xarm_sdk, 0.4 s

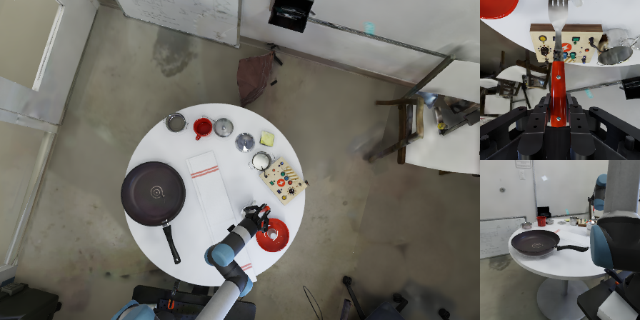R 669 -281 239, 67 -43 -61, 54 84 0, 17. Camera 777 -140 1508, 5 1 -100, 28 -96 0
arm.set_servo_cartesian([669.2, -281.1, 238.7, -179.9, 52.4, 147.4])
arm.set_gripper_position(174)

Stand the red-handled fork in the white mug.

arm.set_servo_cartesian([653.4, -270.5, 159.2, -179.8, 52.2, 147.4])
arm.set_gripper_position(4)
